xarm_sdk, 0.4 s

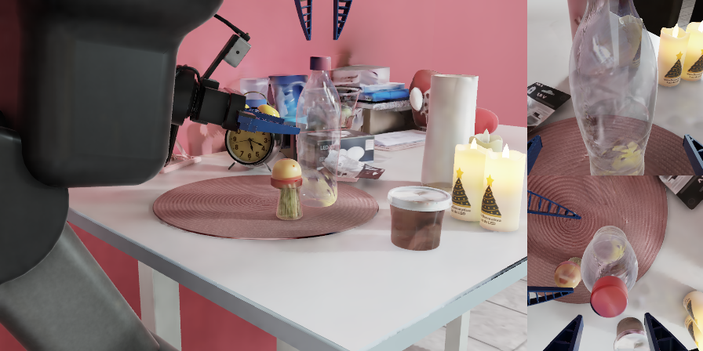R 386 31 280, 0 0 -100, 94 -34 0, 43. L 333 63 135, 83 -49 -25, -51 -86 0, 100. Camera -286 -585 270, 65 73 -24, 75 -67 0
right.set_servo_cartesian([386.3, 31.0, 279.9, 179.8, 0.1, 70.0])
right.set_gripper_position(362)
left.set_servo_cartesian([332.5, 62.6, 135.2, 180.0, -75.2, -30.6])
left.set_gripper_position(839)

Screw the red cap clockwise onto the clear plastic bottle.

right.set_servo_cartesian([385.0, 31.4, 281.0, 179.9, 0.0, 70.1])
left.set_servo_cartesian([330.4, 62.7, 134.4, 180.4, -75.1, -31.6])
left.set_gripper_position(847)
